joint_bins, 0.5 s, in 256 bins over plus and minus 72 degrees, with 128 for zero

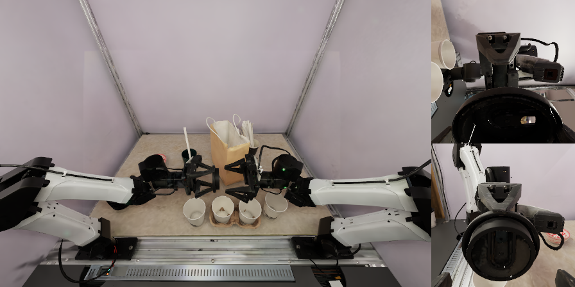R joints 54 70 27 45 -35 1, 137 -49 260, 1 100 3, 100 -1 -1, 94. L joints -58 80 33 50 31 -92, 136 10 261, 0 -100 4, 1 4 100, 90. Camera -155 -4 663, 77 0 -64, 0 -100 0

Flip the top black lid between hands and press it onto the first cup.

133 134 133 129 132 127 254 128 128 128 128 128 128 233
